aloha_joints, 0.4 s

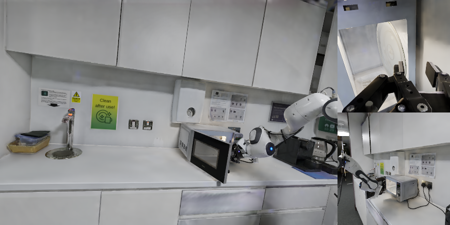R joints 1 3 -3 -129 -155 162 79, 643 -19 117, 88 -16 -44, -40 22 -89, 39. Camera -114 973 488, 86 -51 -10, -50 -86 12
[0.020, 0.057, -0.051, -2.257, -2.707, 2.829, 1.373, 0.44]

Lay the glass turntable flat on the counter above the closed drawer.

[0.052, 0.403, -0.042, -1.885, -2.625, 2.850, 1.164, 0.44]
